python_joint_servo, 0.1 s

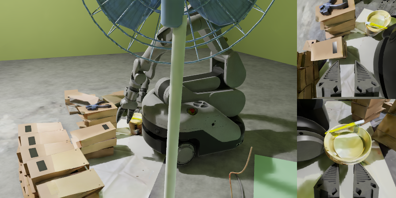R joints -44 -57 -72 -50 35 24 24, 265 -362 63, 30 42 -86, 81 -59 -1, 61. L joints -29 16 125 -88 -62 35 2, 481 -48 243, 24 -27 -93, -97 -1 -25, 61. Camera 862 1410 936, -33 -88 -34, -93 36 0
right.servo_j([-0.761, -0.996, -1.253, -0.865, 0.616, 0.426, 0.423])
right.gripper.move(0.061)
left.servo_j([-0.507, 0.287, 2.186, -1.529, -1.088, 0.614, 0.031])
left.gripper.move(0.061)

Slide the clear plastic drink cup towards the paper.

right.servo_j([-0.748, -1.005, -1.254, -0.918, 0.610, 0.380, 0.401])
right.gripper.move(0.062)
left.servo_j([-0.504, 0.276, 2.191, -1.521, -1.076, 0.606, 0.023])
left.gripper.move(0.063)
